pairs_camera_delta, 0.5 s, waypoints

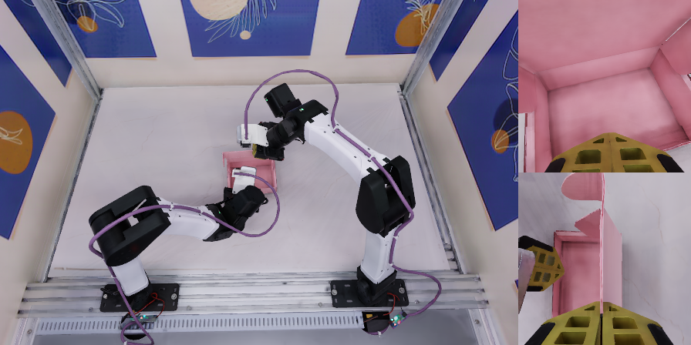R -9 -58 948, -54 32 78, -7 -94 33, 1. L -37 35 1014, 14 -49 86, 99 15 -8, 0. Camera 955, 0 -51 -86

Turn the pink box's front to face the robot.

R: position x=+0 y=+0 z=+0 grip=-1 | L: position x=-1 y=+10 z=+11 rotation rx=-1.7 ry=+0.8 rz=+1.8
